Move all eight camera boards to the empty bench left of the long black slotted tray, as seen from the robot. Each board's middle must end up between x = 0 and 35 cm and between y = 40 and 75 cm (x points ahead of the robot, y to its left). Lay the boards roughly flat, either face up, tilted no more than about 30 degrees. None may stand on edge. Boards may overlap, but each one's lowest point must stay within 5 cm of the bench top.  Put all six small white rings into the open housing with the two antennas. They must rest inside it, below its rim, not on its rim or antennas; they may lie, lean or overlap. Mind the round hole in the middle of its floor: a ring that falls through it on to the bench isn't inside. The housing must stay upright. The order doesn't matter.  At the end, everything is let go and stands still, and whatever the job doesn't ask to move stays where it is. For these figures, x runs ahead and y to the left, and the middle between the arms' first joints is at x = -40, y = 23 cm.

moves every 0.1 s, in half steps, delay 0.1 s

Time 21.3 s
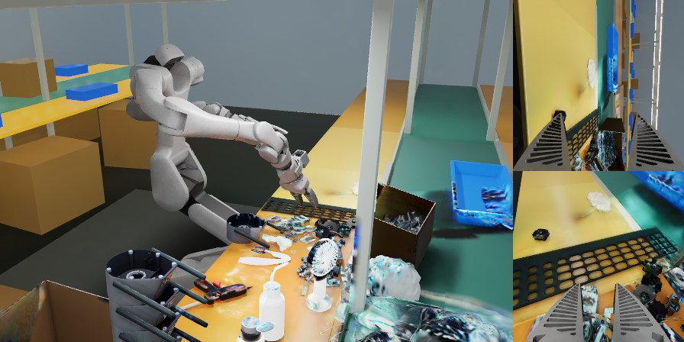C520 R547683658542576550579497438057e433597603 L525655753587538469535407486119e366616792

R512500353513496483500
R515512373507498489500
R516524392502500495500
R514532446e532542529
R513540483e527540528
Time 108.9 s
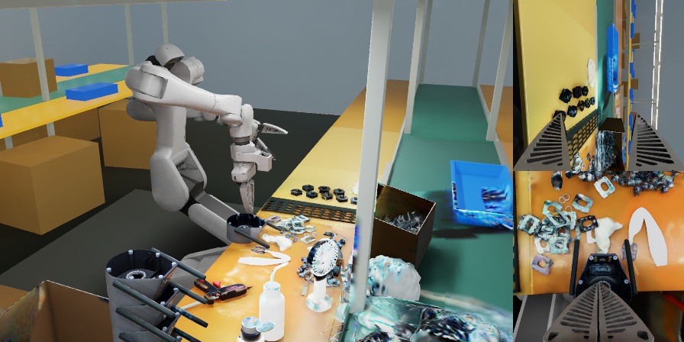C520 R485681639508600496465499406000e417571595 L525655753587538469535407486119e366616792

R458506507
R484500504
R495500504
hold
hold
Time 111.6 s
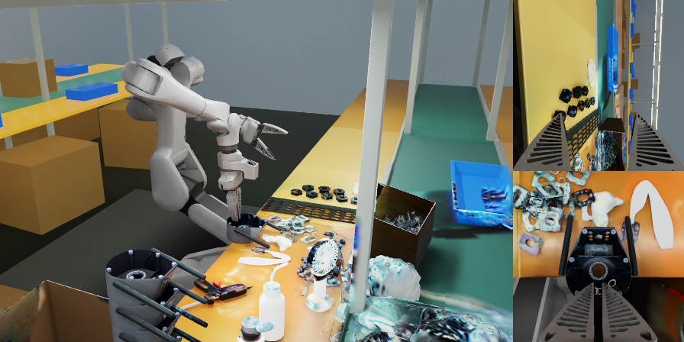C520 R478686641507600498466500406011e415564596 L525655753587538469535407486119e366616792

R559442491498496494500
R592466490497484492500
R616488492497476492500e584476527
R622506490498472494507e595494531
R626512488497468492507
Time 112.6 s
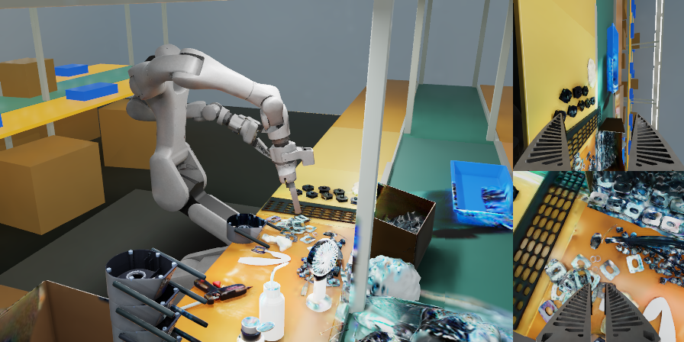C520 R540678636526597503510500400025e448564610 L525655753587538469535407486119e366616792

R584572497499482498500
R549582501498490501500
R521584505
R508566504
R498550501e503544508
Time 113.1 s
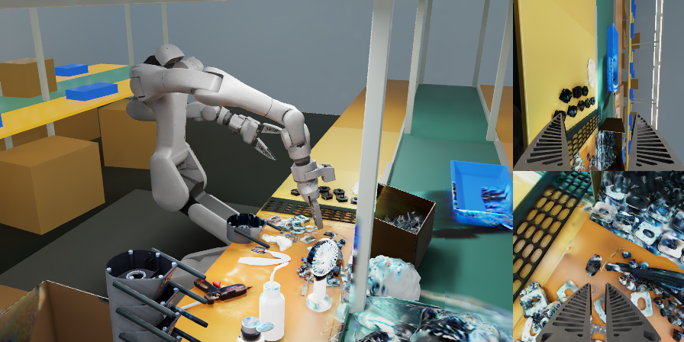C520 R552695636526596504517500402025e459577619 L525655753587538469535407486119e366616792

R497526499e499530503
R490516495
R495506493
R498502494
R497502497
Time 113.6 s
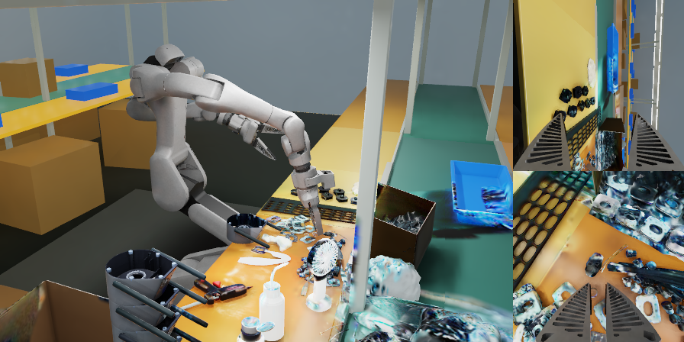C520 R553698636526596504517500402025e459581620 L525655753587538469535407486119e366616792

R496502499
R497502497
R497502499
hold
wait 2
R499508504500500500486
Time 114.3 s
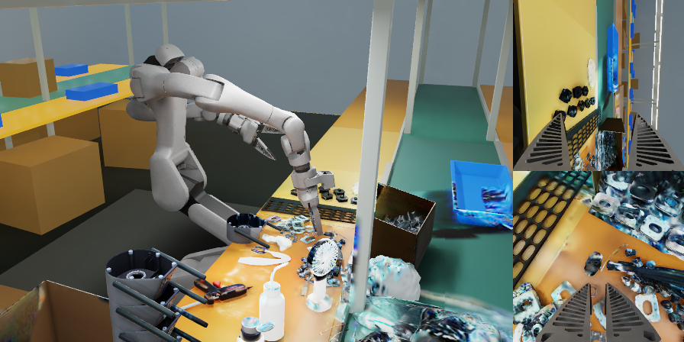C520 R552698636526596504518499402025e459581620 L525655753587538469535407486119e366616792

R499514509501500502486
R501512508502500499494
R500508506
R503506501
R504504501
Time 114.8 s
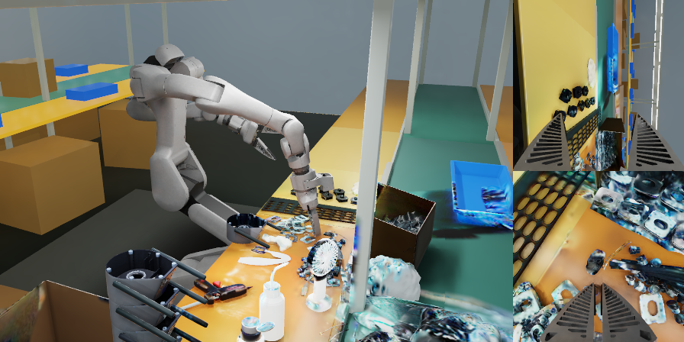C520 R551700637526597505518500402010e459583620 L525655753587538469535407486119e366616792

R504504501
R504506501
R504506501
R504506501
R503506501500500500489
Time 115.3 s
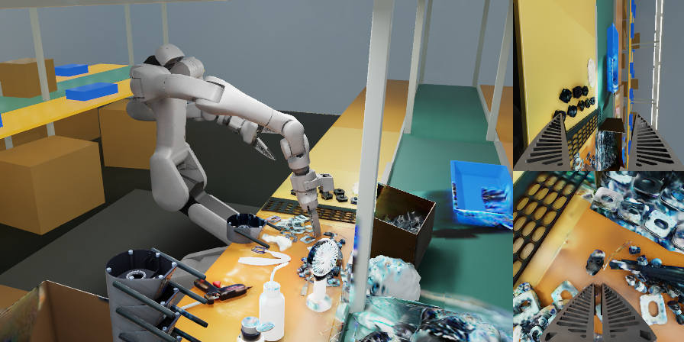C520 R552701637526596505517500401010e459583620 L525655753587538469535407486119e366616792

R503506501500500500489
R503502497
hold
hold
R501496497
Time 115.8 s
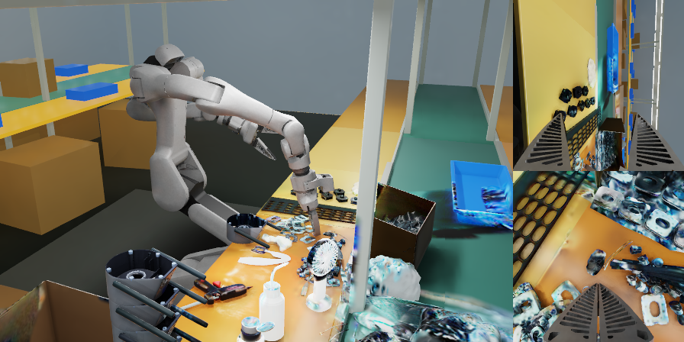C520 R551701637526597505517501401000e459583620 L525655753587538469535407486119e366616792

R501494497
R502482499
R504470499
R500450500
R496436499
R478436497
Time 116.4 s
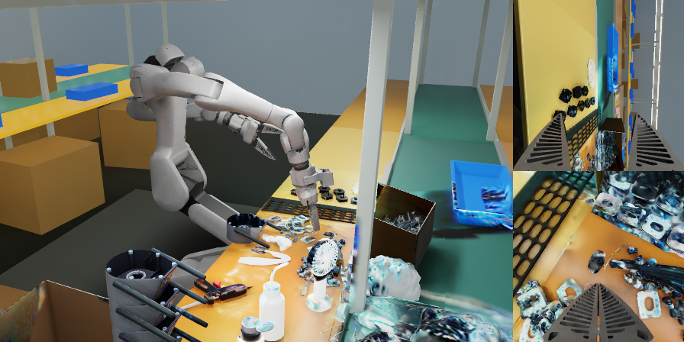C520 R550693637525597505517500402000e457579617 L525655753587538469535407486119e366616792

R461442497
R450456497e451480454
R445468497e447490455
R460488495
R489494498
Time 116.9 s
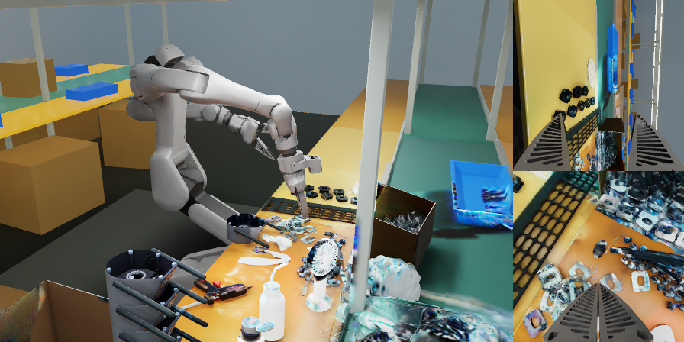C520 R539684637526597505518500402000e449573609 L525655753587538469535407486119e366616792

R501496497
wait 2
R478486499498498501500
R457476499499496503500
R423474494498488505500
R398476490496482508500
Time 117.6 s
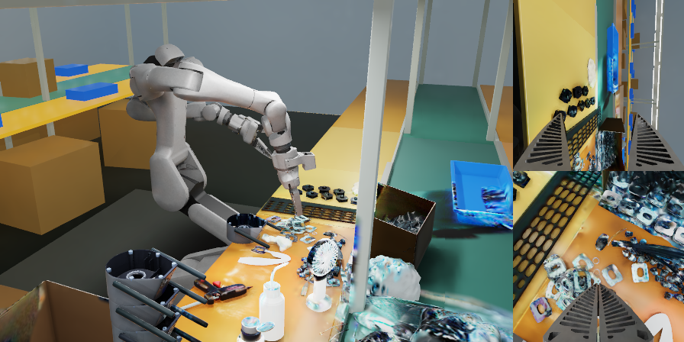C520 R530680637524597505522500402000e442570605 L525655753587538469535407486119e366616792

R379482489496476512500
R369488491495472515500e431502468
R364494490494472513500e427508469
R363500493496474512500
R381506495497480510500
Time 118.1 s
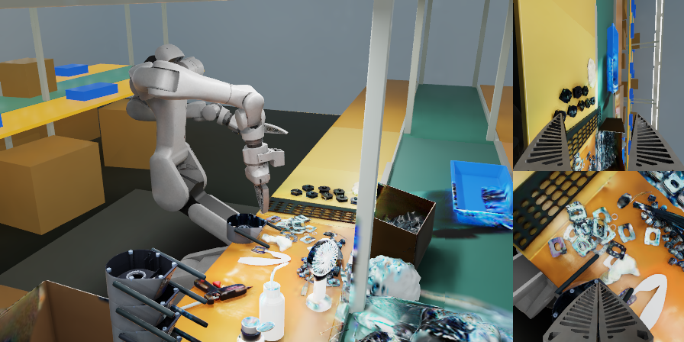C520 R497678635511599504545499411000e426569598 L525655753587538469535407486119e366616792

R398510495498486507500
R427512497501494504500
R451514499
R476508498e480496497
R492502496e496488499
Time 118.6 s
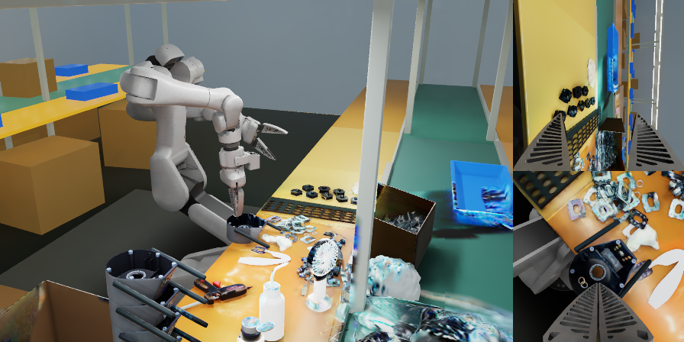C520 R479682634506600505550501413000e414572595 L525655753587538469535407486119e366616792

R513494500
R507498502
R503500501
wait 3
R501516502
R501530502
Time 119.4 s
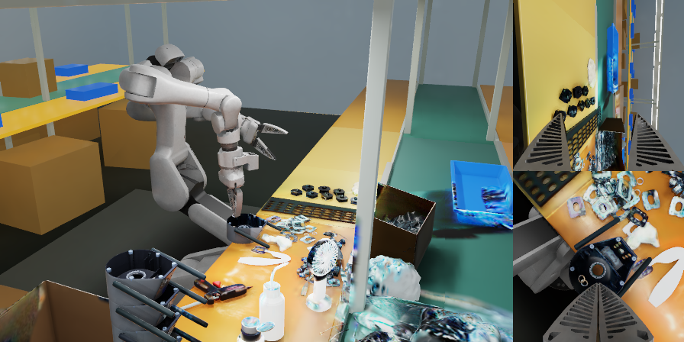C520 R481682634509600505550500413000e414571595 L525655753587538469535407486119e366616792

R498540501
R498544501e511502502
R496540501e511500502
R506528500
R502518499498500501514
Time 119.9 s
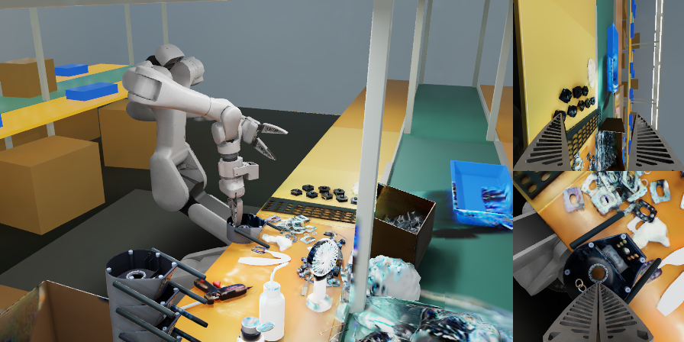C520 R481691634509600505550500413000e415572595 L525655753587538469535407486119e366616792

R496510499499500503512
R497502499500500500509
R498502501
R496502501
hold
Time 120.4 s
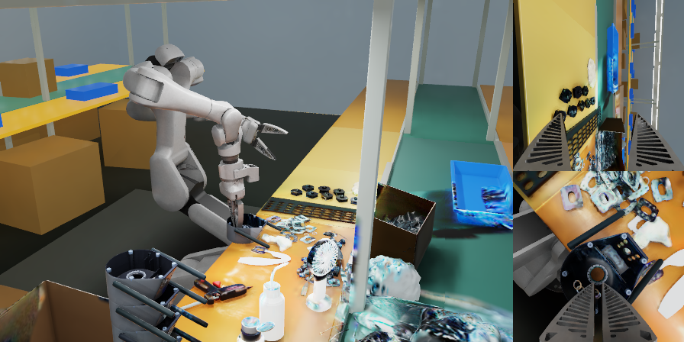C520 R481692634508600504550500414010e416572595 L525655753587538469535407486119e366616792

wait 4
R500488500
R500474500
R501456497
R503442497
R529440498
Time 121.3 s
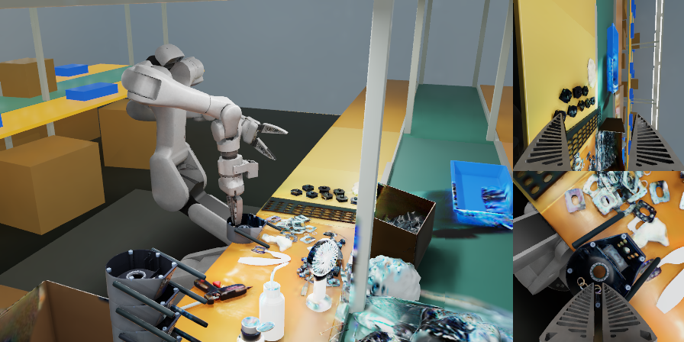C520 R480685635507600505550500413010e417570595 L525655753587538469535407486119e366616792

R551444500
R589466504501492496500
R615486507504488494500e581472524
R628502513506486493508e588486530
R635504513505484492508
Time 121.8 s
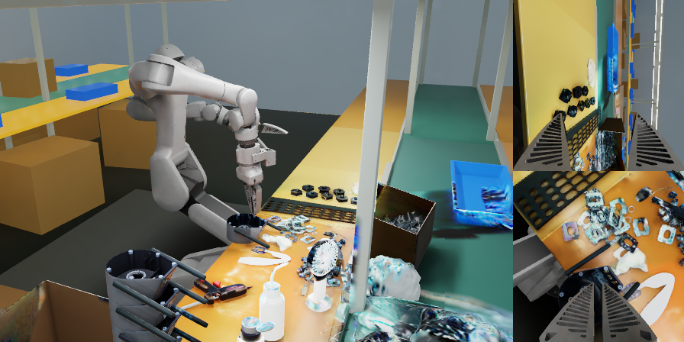C520 R503678636511599508556501417014e429565600 L525655753587538469535407486119e366616792

R635506519505482492508
R635506519505482492505
R637508520507482491506
R637508520507484491505e578546555
R620534520504488494500e573566559
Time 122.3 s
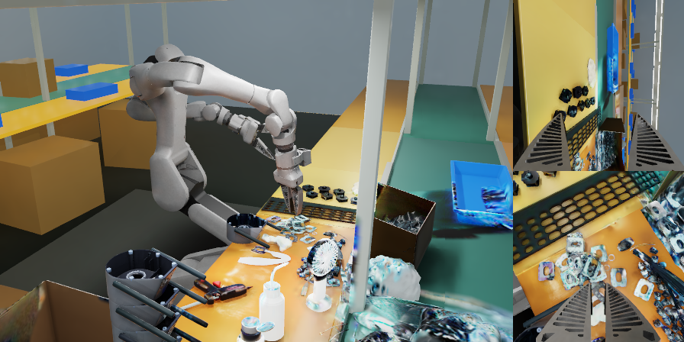C520 R539678639518597516568499426024e449569610 L525655753587538469535407486119e366616792

R595566516505490496500
R555578516504494499500
R529578515
R510560511
R502542510
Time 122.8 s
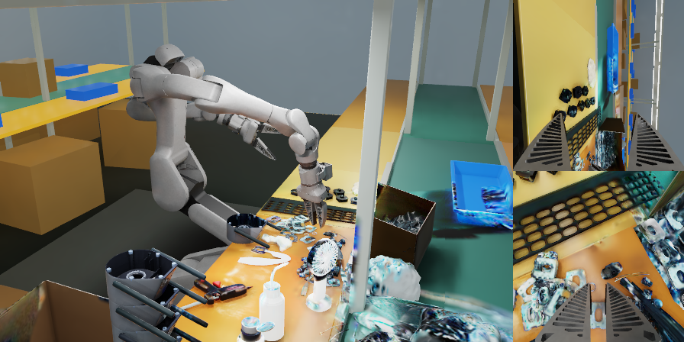C520 R552695640519597518570500429025e459583620 L525655753587538469535407486119e366616792

R501518508
R504504505
R505498502
R505496502
R505496502
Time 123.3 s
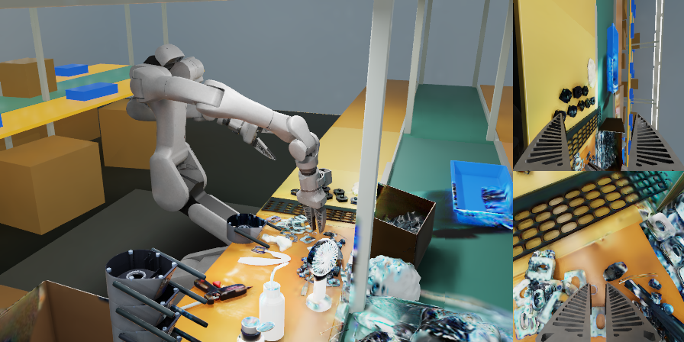C520 R552698641518597518570500429025e460586621 L525655753587538469535407486119e366616792

R505496502
R504498505
hold
hold
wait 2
R497506503500500500486
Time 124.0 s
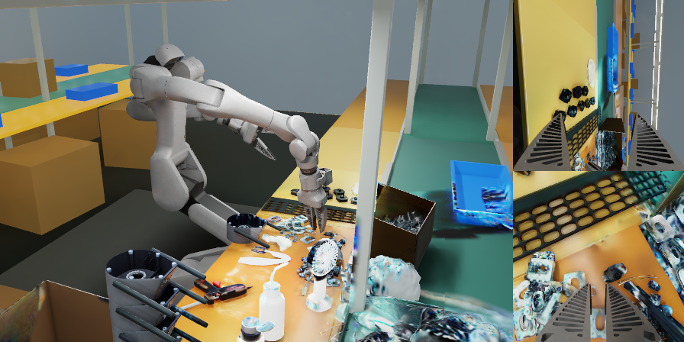C520 R553698641519596519571500429025e460586622 L525655753587538469535407486119e366616792

R496512506500500500486
R495514504500500500494
R498510501
R500508500
R500506500
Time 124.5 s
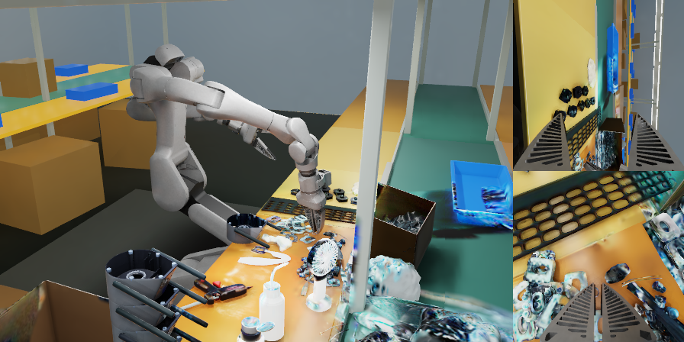C520 R552700642519596519571500429010e460587622 L525655753587538469535407486119e366616792

R500504500
R500504500
R500504500
hold
R500502500500500500490
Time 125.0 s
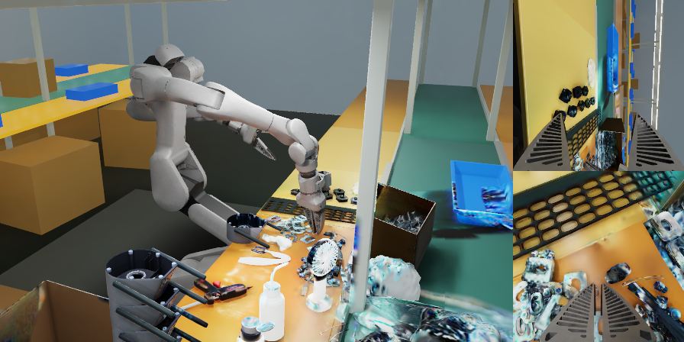C520 R552701642519596519571500429010e460588622 L525655753587538469535407486119e366616792

R500502500500500500490
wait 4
R500498500
R501492497
R505488496
R506484493
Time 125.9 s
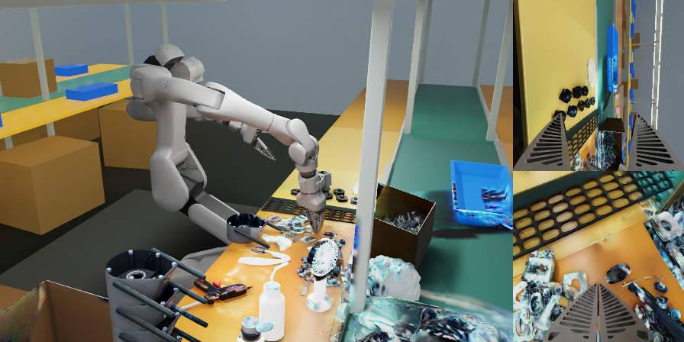C520 R552700642518596519571501429000e460587622 L525655753587538469535407486119e366616792

R505476492
R504468492
R495458491
R490450491
R473446491
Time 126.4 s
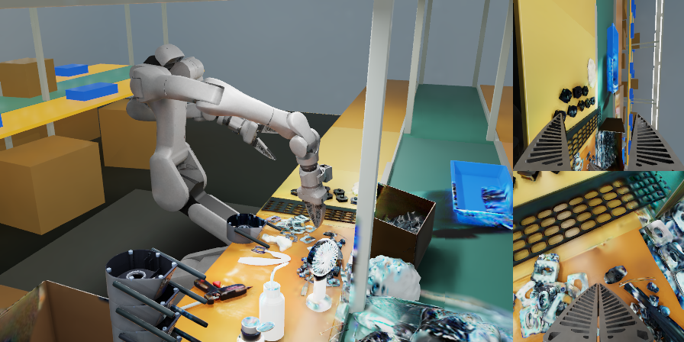C520 R552693642518596519571500430000e458582619 L525655753587538469535407486119e366616792

R457446488
R446456486
R441468483
R461482487e466494470
R485492488e487506488
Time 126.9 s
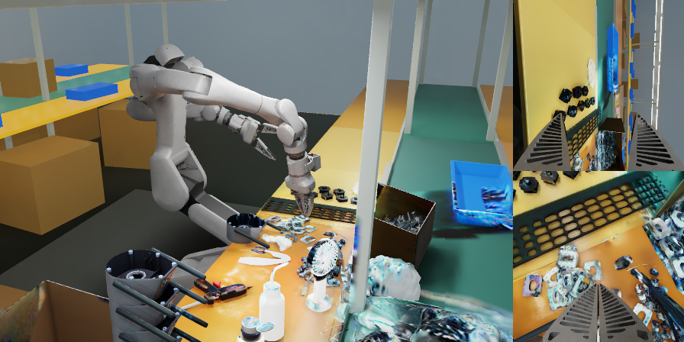C520 R541683641519596519571500430000e451575611 L525655753587538469535407486119e366616792

R493502492
R493502494
R495502493
R495502493
R496500495
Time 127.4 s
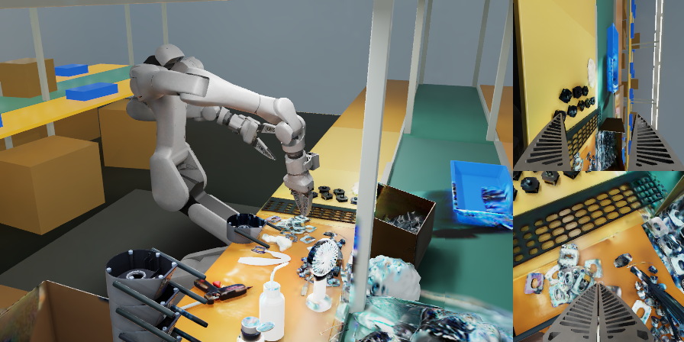C520 R541684641519596519571500430000e450575610 L525655753587538469535407486119e366616792

hold
hold
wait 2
R480488497500496500500
R457476494500492500500
R430470489500480500500
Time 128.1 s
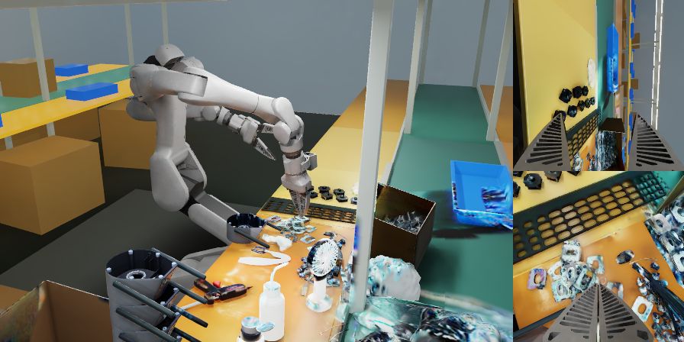C520 R536682640517597519573500431000e444573607 L525655753587538469535407486119e366616792

R408468487499468498500
R394472490503456497500
R383476489503450497500
R381482490503452497500e382510462
R385484493505452496500e382524473
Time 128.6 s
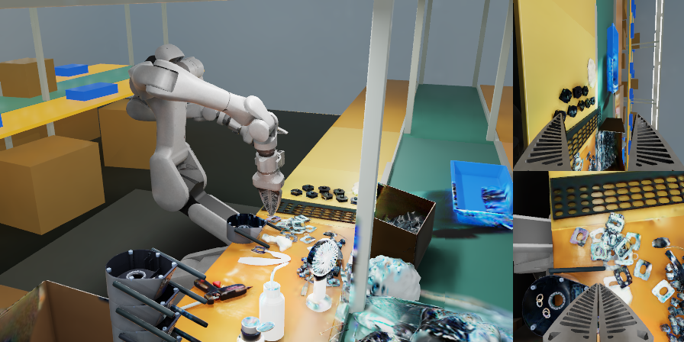C520 R506679634508597522594500465000e423569597 L525655753587538469535407486119e366616792

R394498496506466498500
R414500497503478497500
R442502500503488497500
R465504502
R485502501
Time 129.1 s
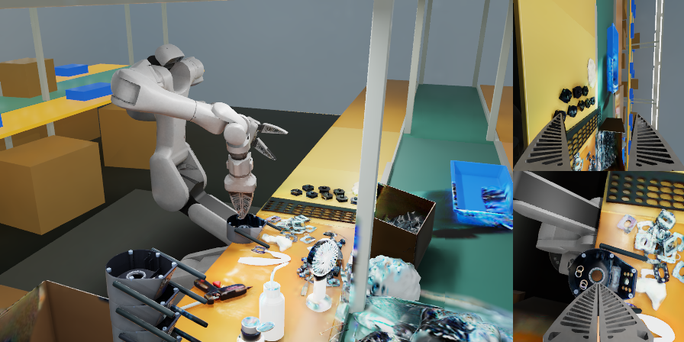C520 R484681632504597525598501483000e402574594 L525655753587538469535407486119e366616792

R498498505
R502496506
R501498504
R503498503
R503498503
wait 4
R502512499
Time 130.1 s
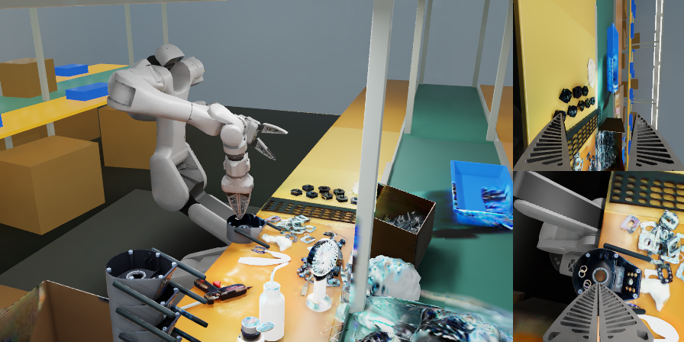C520 R484681633504596526599500483000e400575594 L525655753587538469535407486119e366616792

R504524499
R498534501
R496538501
R494536502
R494532502e515488499
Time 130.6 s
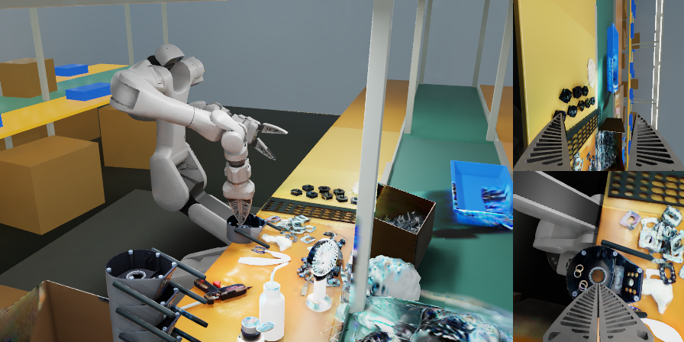C520 R485688632505597526599499483000e402576594 L525655753587538469535407486119e366616792

R494520502501500502514e511486500
R505500496497500499512
R502498499499500498509
hold
hold
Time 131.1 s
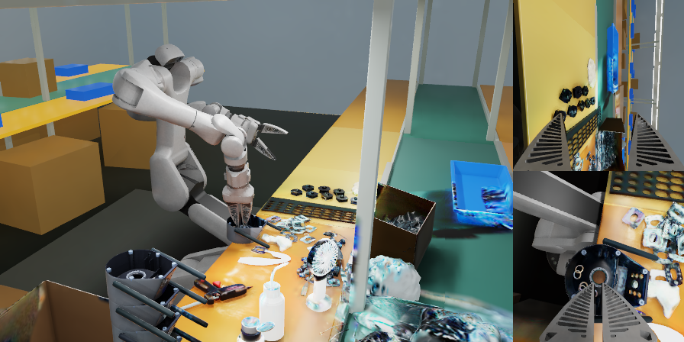C520 R484690633505596526599500483011e403574594 L525655753587538469535407486119e366616792

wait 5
R500490500
R500478500
R499464498
R501456496
R519448499e511468500
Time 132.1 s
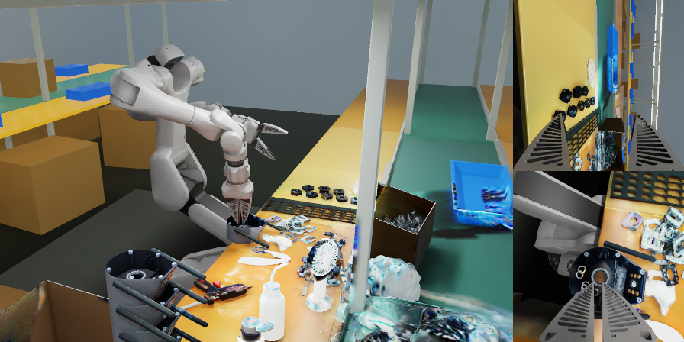C520 R484684633505596526599500483011e404572594 L525655753587538469535407486119e366616792

R535442502498504501500e530458500
R577456502497510499500
R605478506498514501500
R612504508499518503508
R616514513499520503508
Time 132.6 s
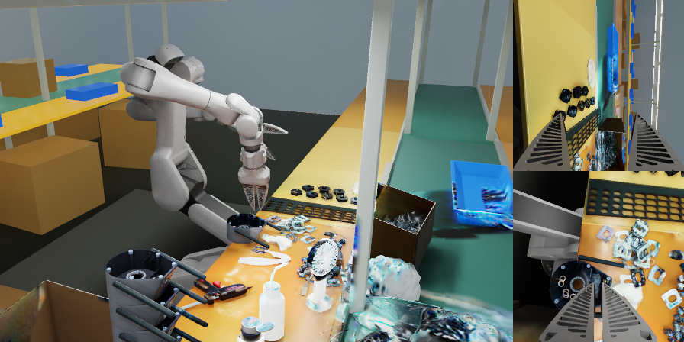C520 R505674635508596526596499473014e419567597 L525655753587538469535407486119e366616792

R616518515497522503508
R619516516497522503505e609534541
R617524517499522503506e603548550
R607540518502522506505
R583564518501516504500
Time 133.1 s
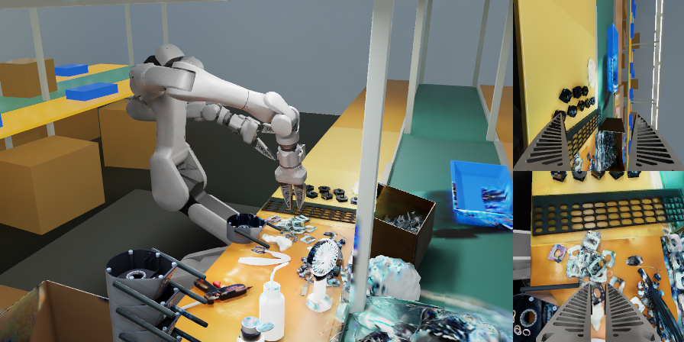C520 R537677638513596523589499454025e444573606 L525655753587538469535407486119e366616792

R562586518501510502500
R529590515
R510580516
R502558512
R502540510
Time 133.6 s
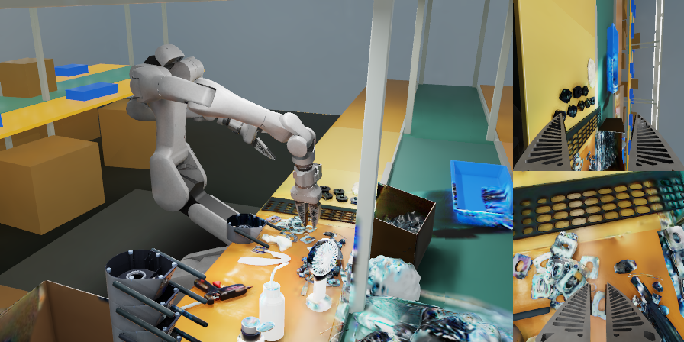C520 R545696639513597522587500450025e454584615 L525655753587538469535407486119e366616792

R501518508
R503506508
R505500507e501512504
R503500508
R492506503
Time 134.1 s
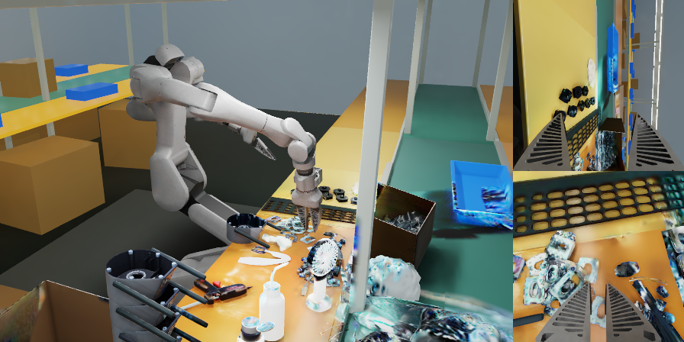C520 R546697640514596523587499451025e455587616 L525655753587538469535407486119e366616792

R494504502
hold
hold
hold
hold
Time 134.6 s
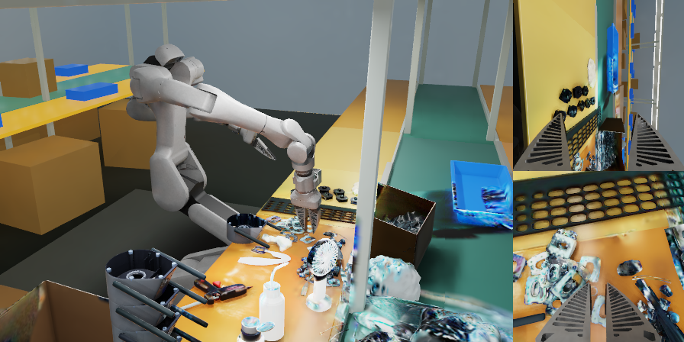C520 R545698640513596523587500450025e455588616 L525655753587538469535407486119e366616792

hold
hold
R498506501500500500486
R496512501500500500486
R498512501500500500494
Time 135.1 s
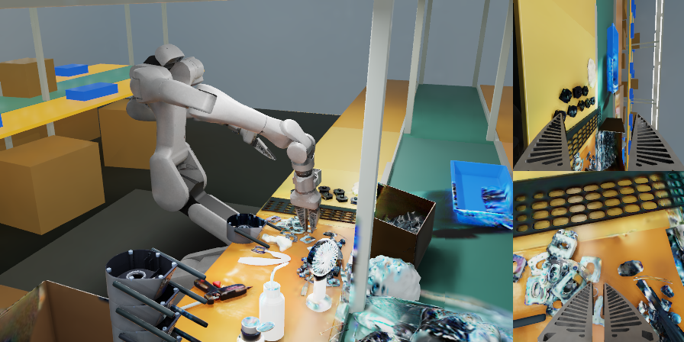C520 R544699640513596523587500450010e454588616 L525655753587538469535407486119e366616792

R500508500
R503506501
R504506501
R505504502
R505502502
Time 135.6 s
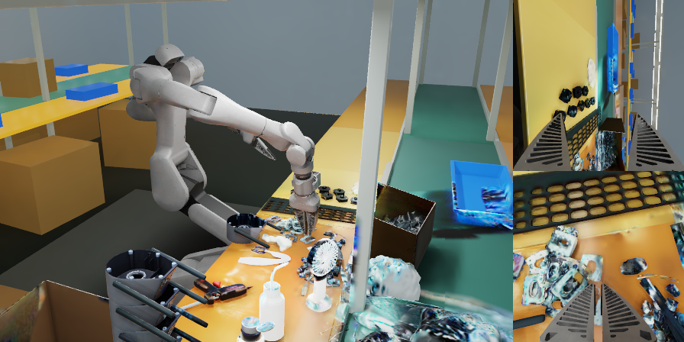C520 R544701640513597523586501450010e454589616 L525655753587538469535407486119e366616792

R505502502
R505504502
R505504502499500498490
R505502502499500498490
R499502504
R499502504
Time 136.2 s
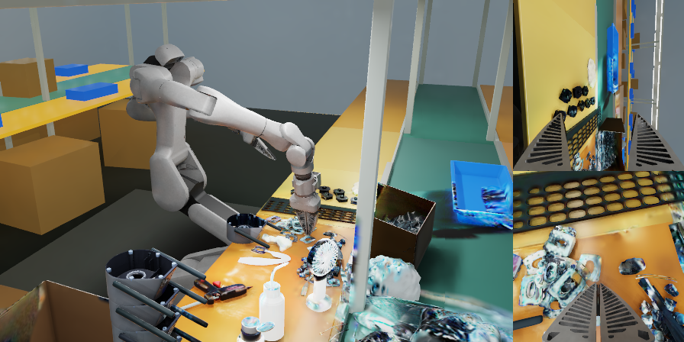C520 R544701640513597522586500449002e454590616 L525655753587538469535407486119e366616792

R501502504
R501496504
R503492503
R505488502
R510484498
R509476497
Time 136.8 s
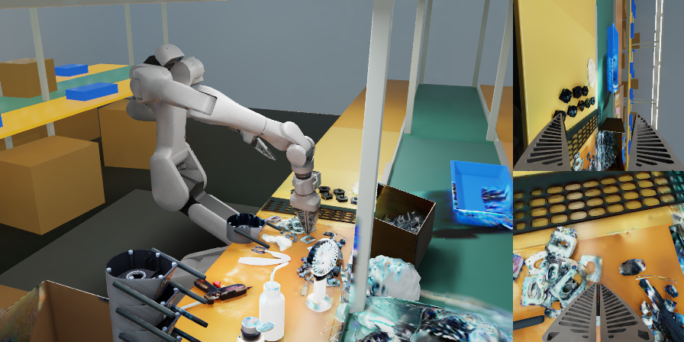C520 R544700640513597523586500450002e454588616 L525655753587538469535407486119e366616792

R506470500
R500458500
R496450499
R477446496
R460446495
